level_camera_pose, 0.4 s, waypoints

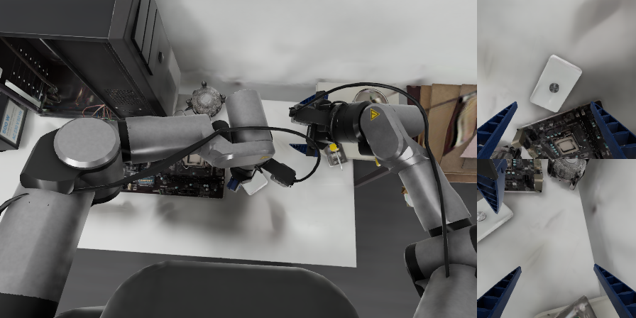R 157 803 299, -51 82 27, 17 -21 96, 100. L 23 809 186, 4 100 -3, -46 0 -89, 100. Camera 886, 0 97 25, 100 0 0
R539701325449582527517479596100 L506702296504600497454500411100

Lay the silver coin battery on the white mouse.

done
